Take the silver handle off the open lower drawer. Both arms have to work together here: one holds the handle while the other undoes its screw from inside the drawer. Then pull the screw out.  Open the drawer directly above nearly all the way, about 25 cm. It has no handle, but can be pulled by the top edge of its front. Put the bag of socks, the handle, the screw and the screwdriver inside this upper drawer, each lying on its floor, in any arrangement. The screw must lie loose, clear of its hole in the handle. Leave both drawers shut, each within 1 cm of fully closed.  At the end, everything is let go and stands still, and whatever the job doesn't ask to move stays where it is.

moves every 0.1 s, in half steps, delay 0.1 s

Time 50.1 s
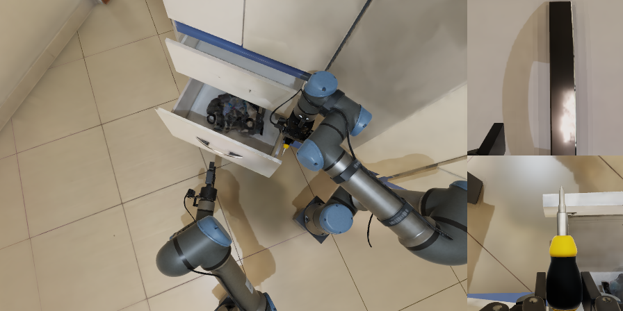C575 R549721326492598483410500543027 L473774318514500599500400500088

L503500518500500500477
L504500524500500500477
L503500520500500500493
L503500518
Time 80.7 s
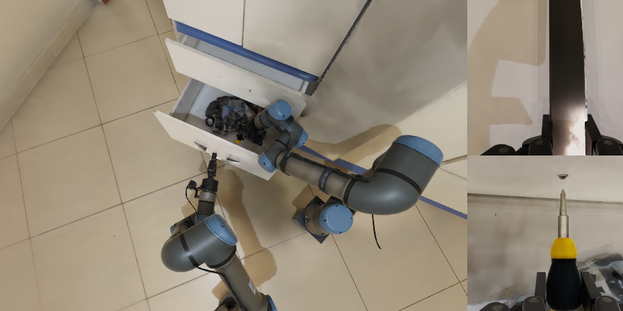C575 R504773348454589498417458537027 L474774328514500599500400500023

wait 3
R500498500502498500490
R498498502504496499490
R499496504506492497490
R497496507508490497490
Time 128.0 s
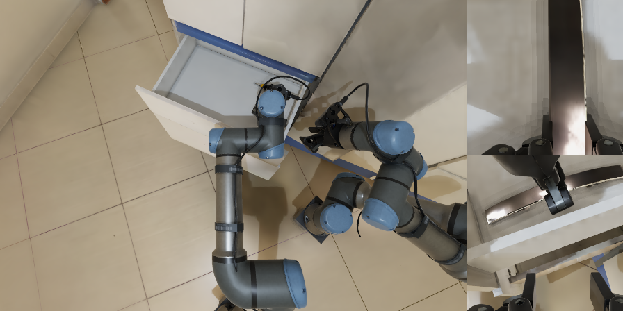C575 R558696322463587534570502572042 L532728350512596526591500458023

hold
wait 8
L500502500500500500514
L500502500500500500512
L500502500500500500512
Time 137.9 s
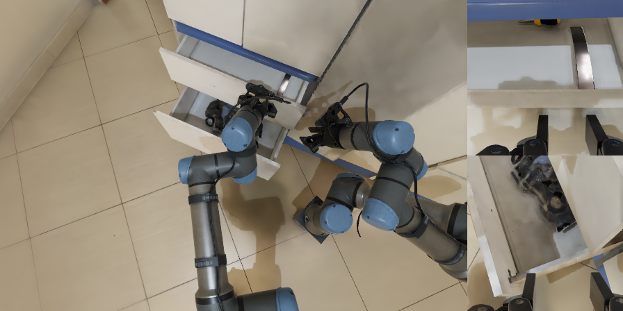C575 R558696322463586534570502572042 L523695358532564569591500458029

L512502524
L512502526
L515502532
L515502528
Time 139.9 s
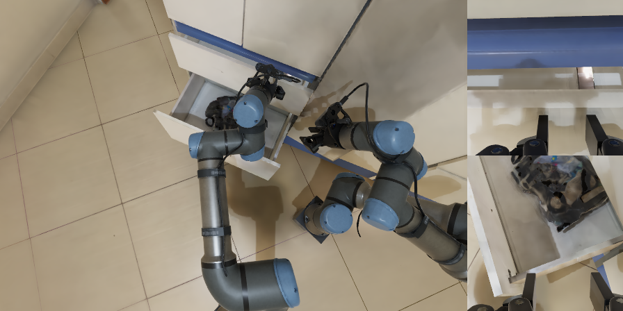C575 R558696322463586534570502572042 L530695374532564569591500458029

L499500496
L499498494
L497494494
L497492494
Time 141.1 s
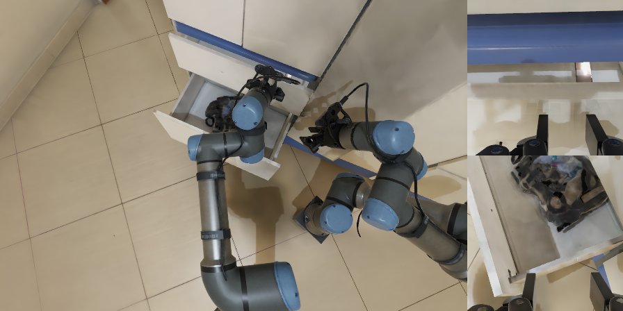C575 R558696322463586534570502572042 L529695371532565569591500458029

L497496496
L498494498
L498496498
L498496498
L498496498
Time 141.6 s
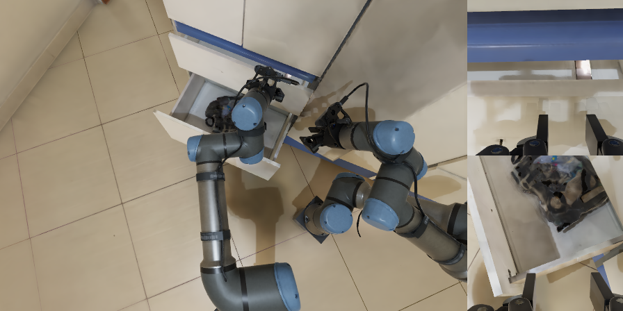C575 R558696322463586534570502572042 L529694371532565569591500458029

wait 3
L496514501496498501500
L486556498485492506500
L468616493468486515500
L454676481451482524500
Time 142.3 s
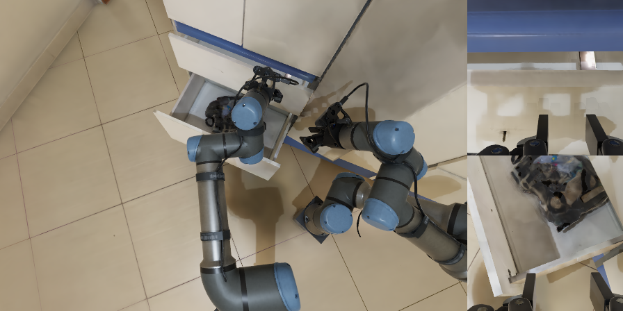C575 R558696322463586534570502572042 L526702370527571565592500462029

L441710461438480532500
L433722434431482539500
L426716406426486544500
L424696389427492548500
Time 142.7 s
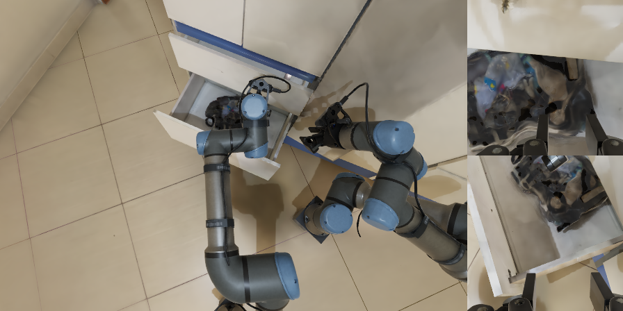C575 R558696322463586534570502572042 L514741359501595531595508471029

L424666380429496550500
L429630384435502547500
L439592398444506541500
L453560422456508531500
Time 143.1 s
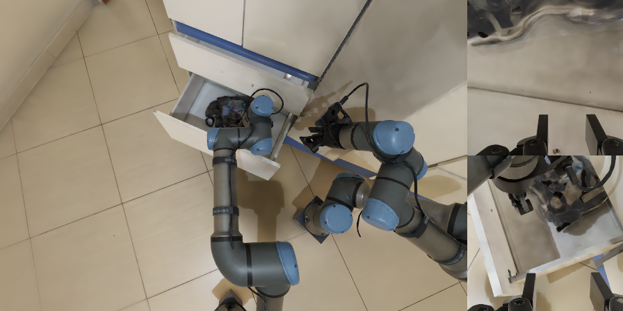C575 R558696322463586534570502572042 L500766338472595490591523465029

L472534454473506520500
L489516480487502508500
L499508496
L502506500
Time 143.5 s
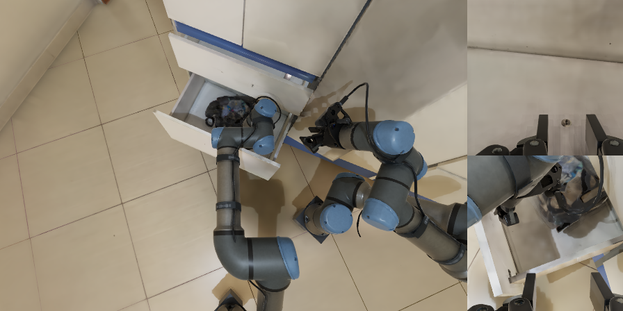C575 R558696322463587534570502572042 L497770332464591479588526460029

L502506502
L502504500
L502504500
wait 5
L498506500500500500494
L498510500500500500494
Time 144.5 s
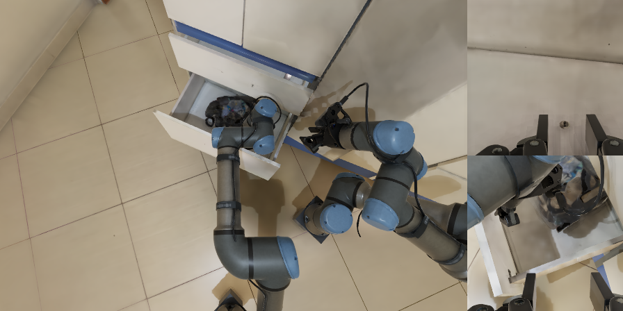C575 R558696322463587534570502572042 L497771332464591479588526460029

L496512501500500500495
L496508501
L494508501
L494508501
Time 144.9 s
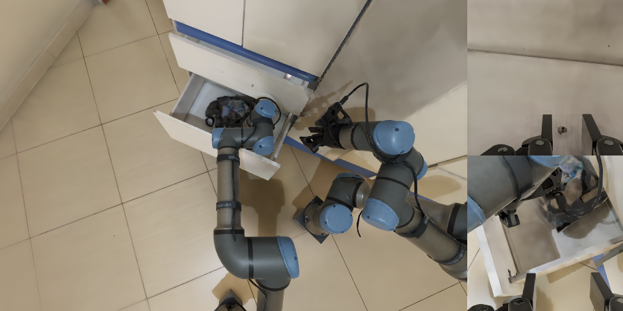C575 R558696322463587534570502572042 L497772332464591479588526459023

L494508501
L494508501
L494506501
L494506501
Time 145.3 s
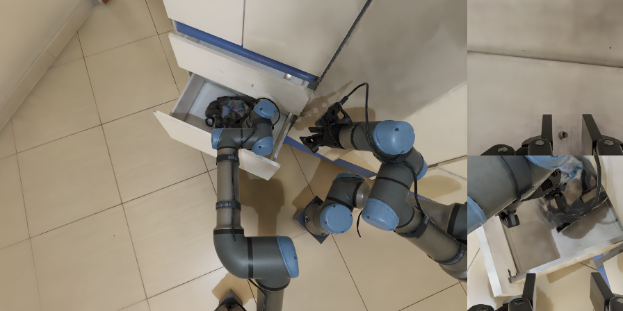C575 R558696322463587534570502572042 L496774332464591479588525459023

L496502501
L494504501
L494504499
L494504499
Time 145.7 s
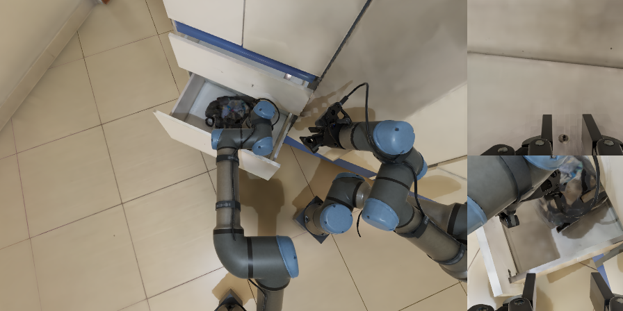C575 R558696322463587534570502572042 L496775332464591479588525459023

L496504499
L494500501
L494500501
L494500499
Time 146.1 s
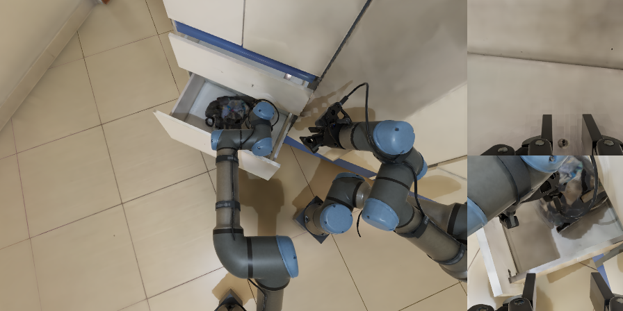C575 R558696322463587534570502572042 L496776332464591479588525459023

L494498499
L493498497
L494494499
L496494499
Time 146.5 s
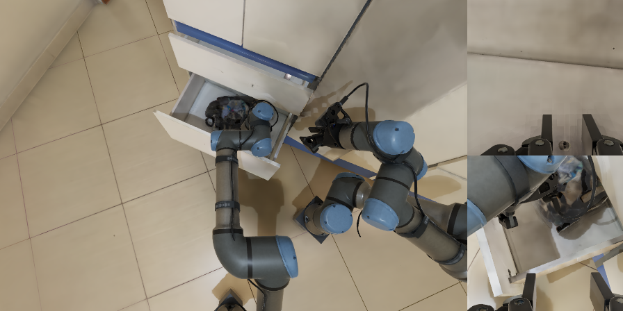C575 R558696322463587534570502572042 L495777331464591478588525459023

L496494503
L496494503
L496494503
L496494501500500500477
L498496500500500500477
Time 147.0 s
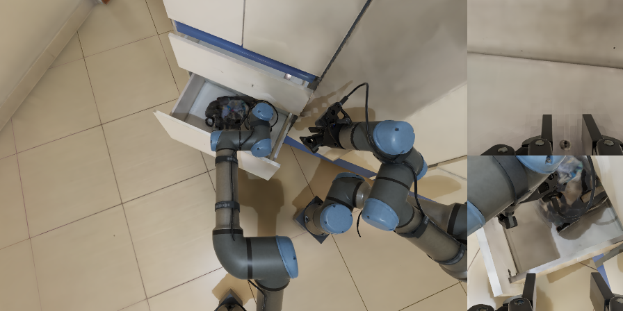C575 R558696322463587534570502572042 L495777331464591479588525459022

L498496500500500500478
L498498500502500500493
L500498500502500500493
L500498500500500500493
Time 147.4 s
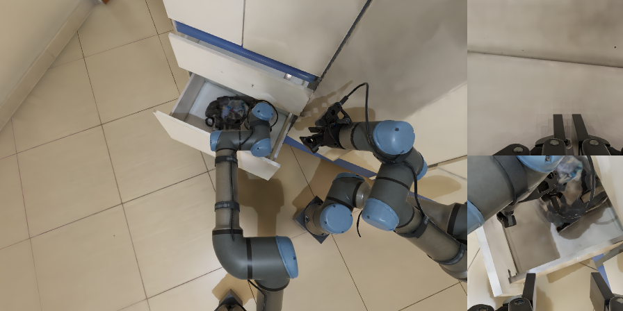C575 R558696322463587534570502572042 L495776331464591479588526460008

hold
hold
hold
hold
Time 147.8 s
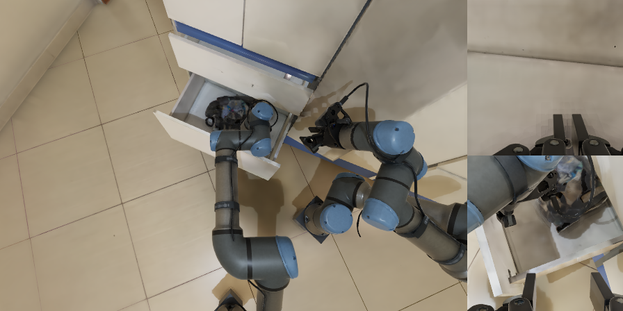C575 R558696322463587534570502572042 L495776331464591479588525459008

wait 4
L501500506
L504500510
L506500513
L506502513
L506502513
L504502512
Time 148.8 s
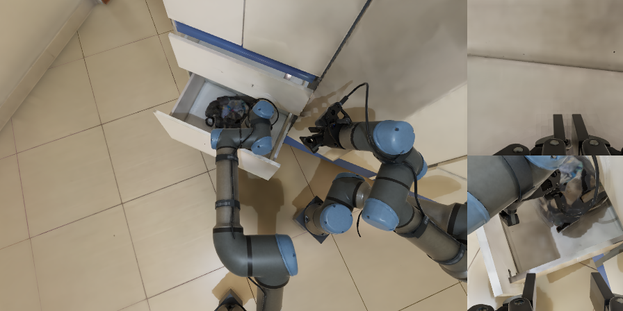C575 R558696322463587534570502572042 L496776333464591479588525459008

L504502510
L504502510
L505504507
L507504507
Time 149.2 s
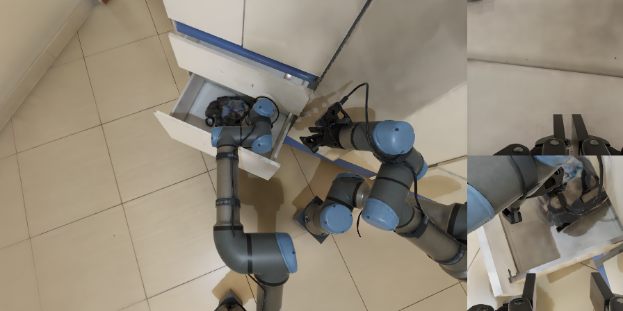C575 R558696322463587534570502572042 L496776335464591479588526460008

L509504505
L507504505
L507506503
L507506505
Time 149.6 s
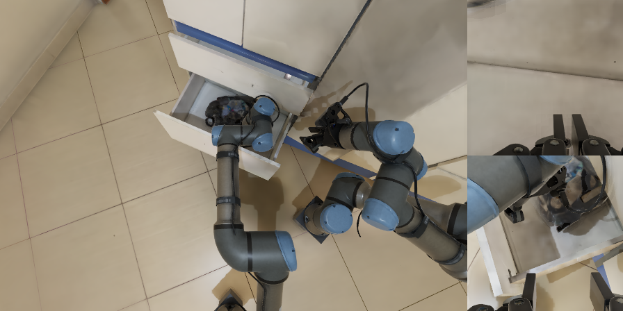C575 R558696322463587534570502572042 L496775336464591479588526460008

L507506503
L507504505
L507504503
L507504505
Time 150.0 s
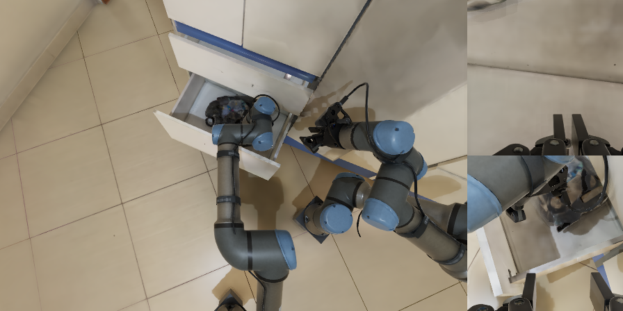C575 R558696322463587534570502572042 L497775337464591479588526460008

L507506503
L507506505
L509506503
L509506505
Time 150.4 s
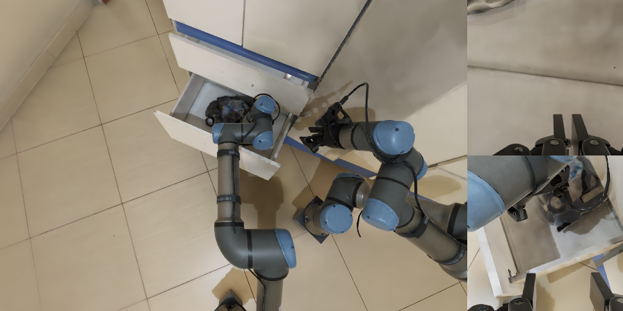C575 R558696322463587534570502572042 L497776338464591479588526460008

L506506501
L506506501
L506504499
L504504499
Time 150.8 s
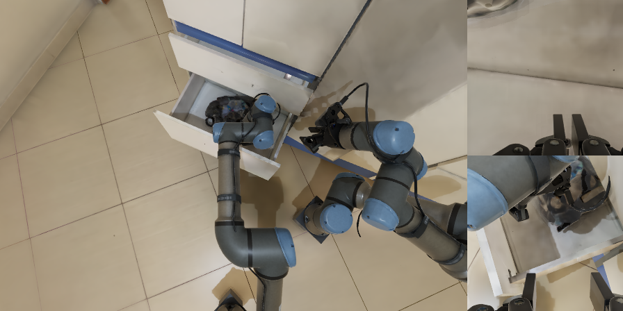C575 R558696322463587534570502572042 L497776339464591479588526460008

L504504499
L504506499
L504504499
hold
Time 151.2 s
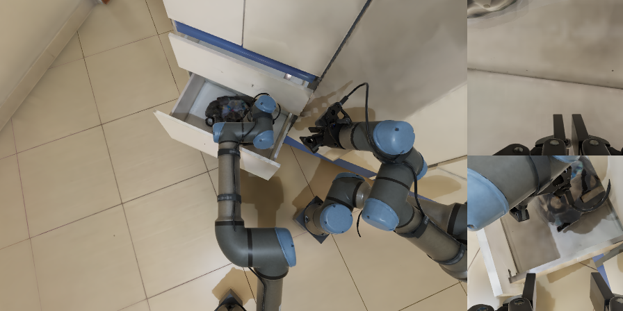C575 R558696322463587534570502572042 L498776339464591479588525460008

hold
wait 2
L498490500508494497493
L493458505522476488493
L485412508544452473493
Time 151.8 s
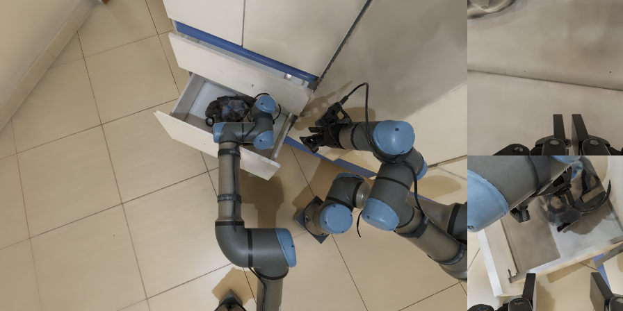C575 R558696322463587534570502572042 L498775339467593481590525464008

L480362511560432460493
L481332507569424451493
L482310501570426446493
L486314488565436447493
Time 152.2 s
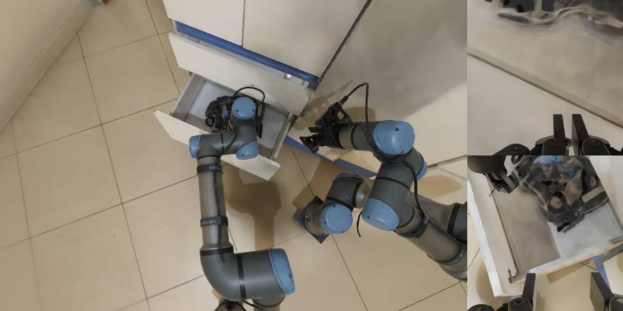C575 R558696322463587534570502572042 L495747340497599513599501514008

L491340479552450455493
L495394483532470471493
L496450490514486488493
L495486497
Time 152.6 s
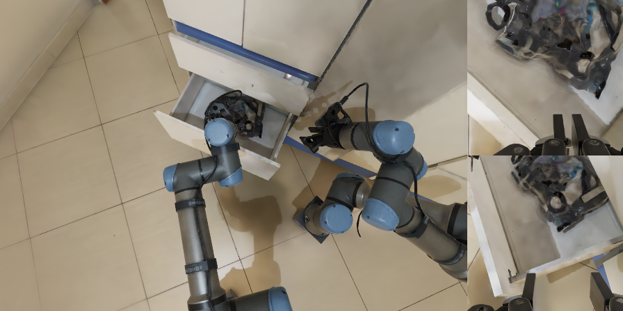C575 R558696322463587534570502572042 L494726338512592538591474534008

L496496499
L498496498
L498496498
L498496498
hold
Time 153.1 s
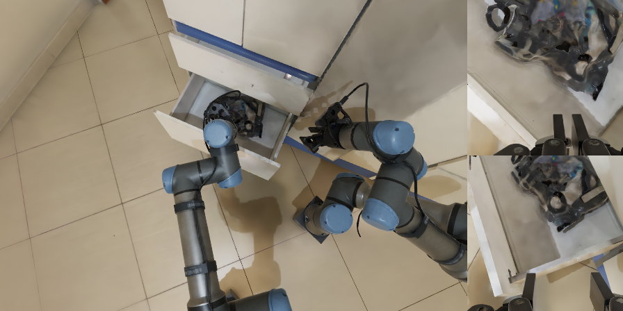C575 R558696322463587534570502572042 L494725338512592538591475534008

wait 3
L493494495501498496493
L475476480506490485493
L448452456510478472493
L427428433516466459493
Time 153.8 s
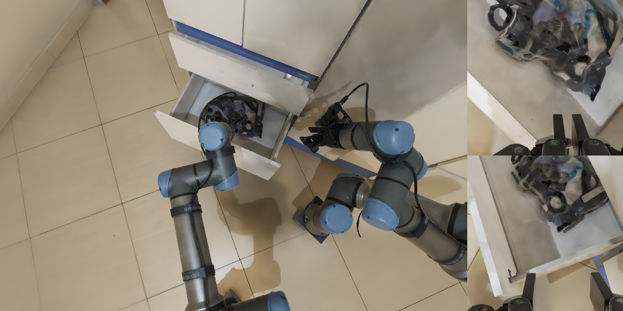C575 R558696322463587534570502572042 L489721334516590541586466538008

L415412412520460450493
L417400396523456444493
L423396387525456443493
L437400384527460443493
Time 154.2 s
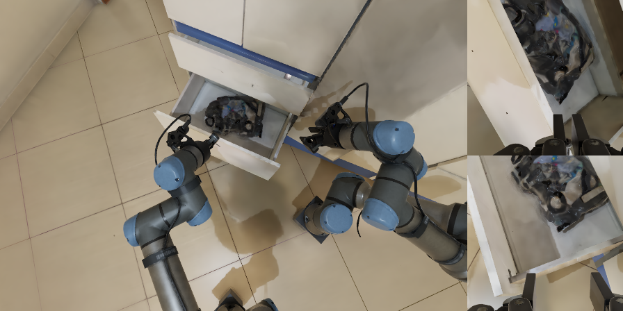C575 R558696322463587534570502572042 L474704316531574559557436551008

L450408388528466449493
L466424400525472455493
L478442423519478467493
L490466451513488480493
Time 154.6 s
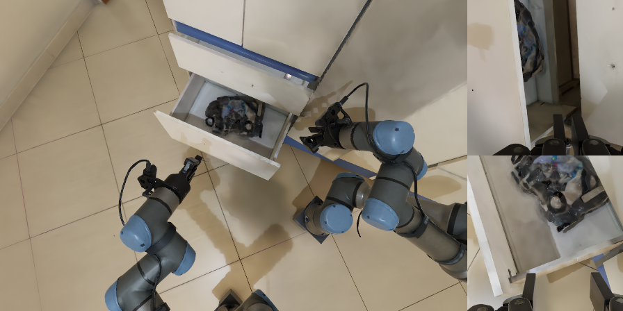C575 R558696322463587534570502572042 L467690298536553577525415547008

L497484480507496491493
L499496496
hold
hold
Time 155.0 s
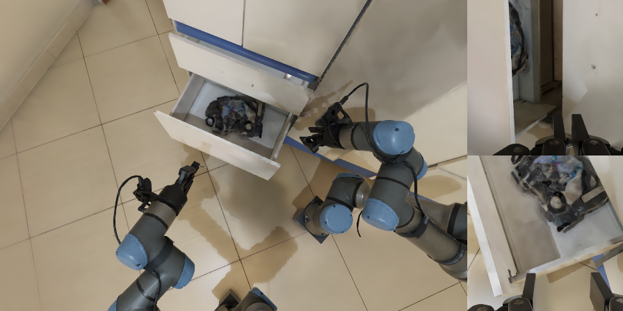C575 R558696322463587534570502572042 L466687295536550579521413545008

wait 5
R501506504499500496500
R504526512498504488500
R512554524496512474500
R520578535497518458500
R529592544501520445500
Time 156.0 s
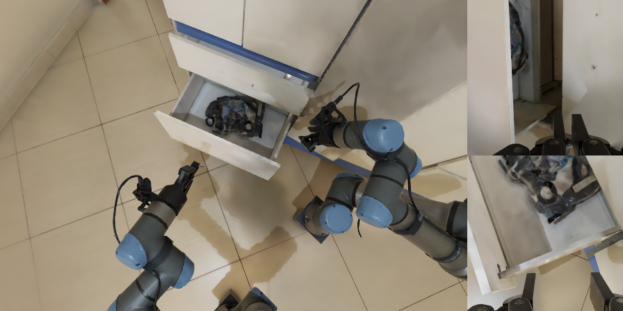C575 R559702325473590534573496568042 L466688295537550579521413545008

R536594551508520434500
R541584556515518427500
R538568561524512421500
R529544566534504420500
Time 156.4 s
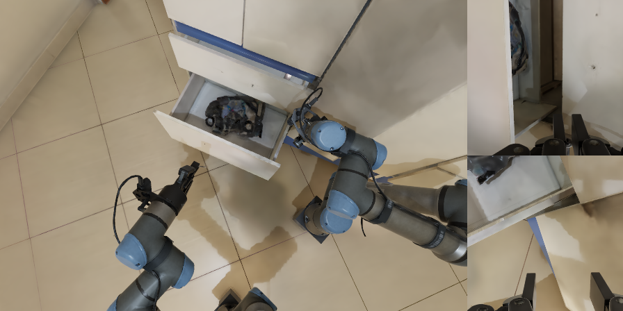C575 R567719336523588542569455557042 L466688295537550579521413545008

R511522569542494420500
R485502571544482422500
R456488566545472428500
R427482560544462434500
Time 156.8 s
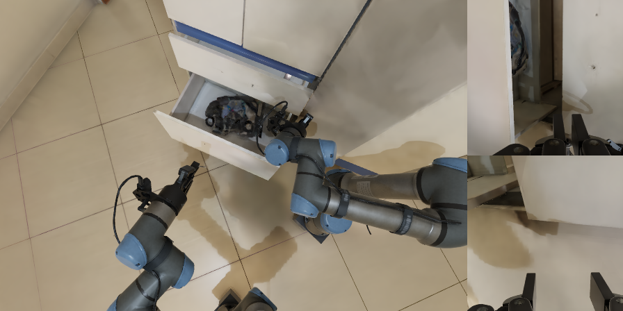C575 R566721347552558562538419544042 L466688295537550579521413545008

R405482550542456443500
R391490538535454450500
R388496524528456461500
R399504512519460469500
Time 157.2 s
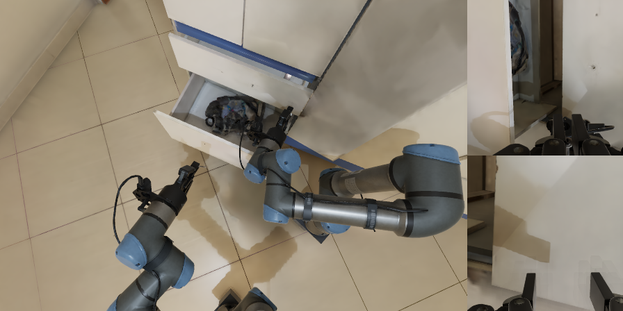C575 R547718356544518588492403524042 L466688295537550579521413545008

R420508505513468478500
R450508502508480485500
R478504499503492493500
R494502501
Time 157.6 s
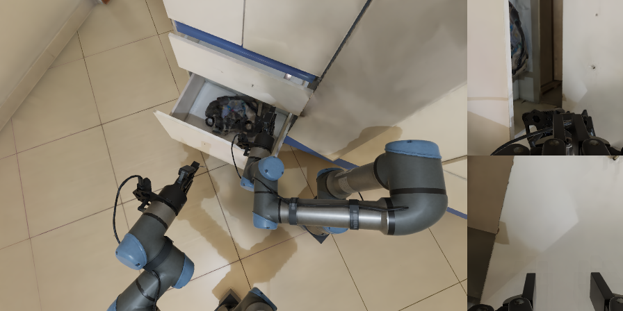C575 R536720357531508595478404515042 L466688295537550579521413545008

hold
hold
hold
hold
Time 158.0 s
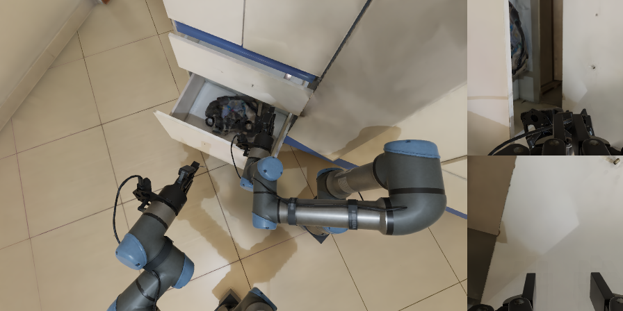C575 R536720357532508595478404516042 L466688295537550579521413545008

R501494504502498502500
R496484513508492501500
R492472526512480502500
R483468535514470502500
R480470538513460504500
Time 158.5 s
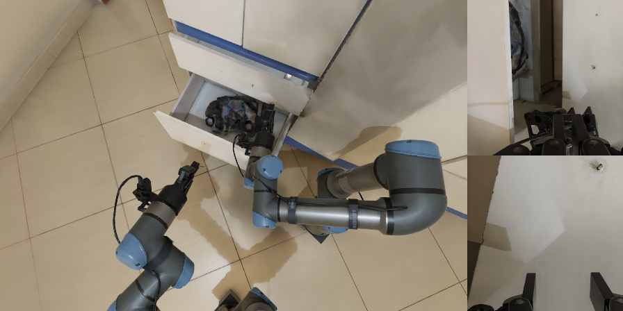C575 R534716361521502598478403507042 L466688295537550579521413545008

R473482533507456505500
R469500523497452507500
R467522511485452508500
R474538500477454508500
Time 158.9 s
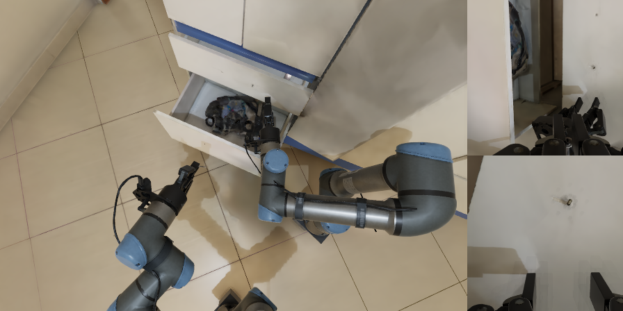C575 R528715366492503600481402501042 L466688295537550579521413545008

R484550488471460509500
R493554481469468507500
R499548480473478506500
R504532485480488503500
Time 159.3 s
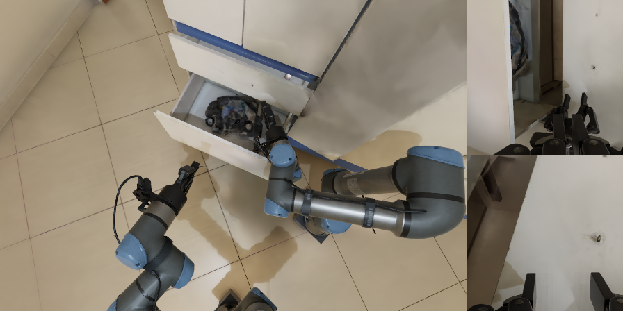C575 R526724363470520593484403515042 L466688295537550579521413545008

R503516491492496501500
R502504498
hold
hold
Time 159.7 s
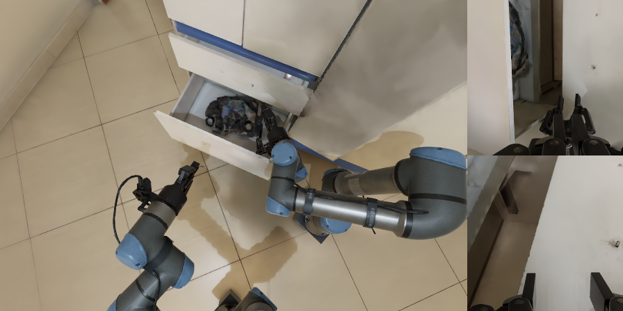C575 R526725362468523592484403518042 L466688295537550579521413545008

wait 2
R498508502496498499500
R491528507487498496500
R484560517473498494500
R483596523456500493500
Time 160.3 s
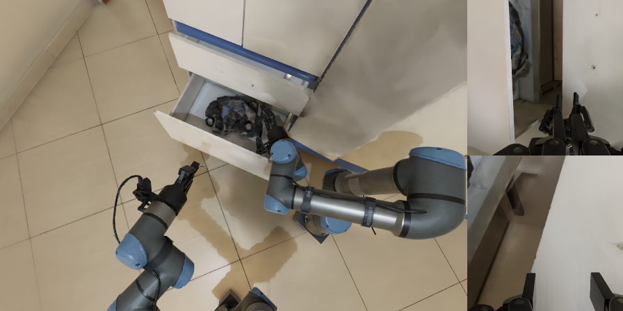C575 R525729363468528590482404523042 L466688295537550579521413545008

R494630525442506491500
R509654519428514491500
R529668505418524493500
R545668491410534496500
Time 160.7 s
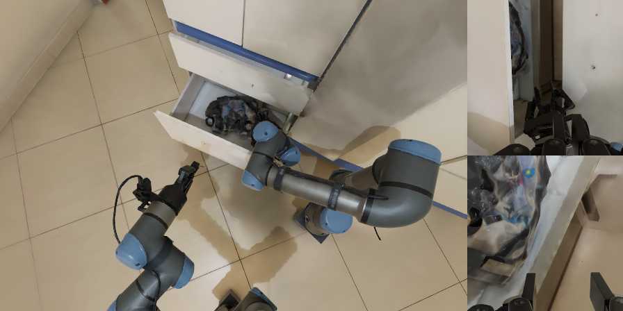C575 R525752366474561575480421558042 L466688295537550579521413545008

R557656475413542498500
R559632464417548497500
R554602459429546497500
R541572463443540497500
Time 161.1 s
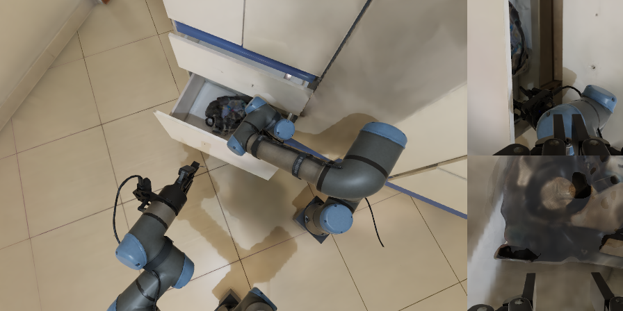C575 R535779362490593536499464593042 L466688295537550579521413545008

R526542474465526499500
R510518488484512501500
R504504497
hold
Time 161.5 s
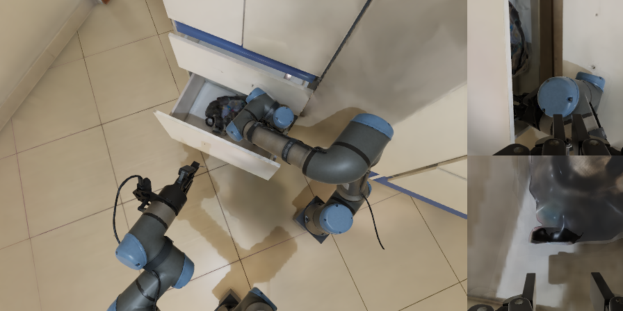C575 R539786358494598517514484598042 L466688295537550579521413545008

hold
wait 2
R500514500500500498493
R498526500500500498493
R498534500500500500493
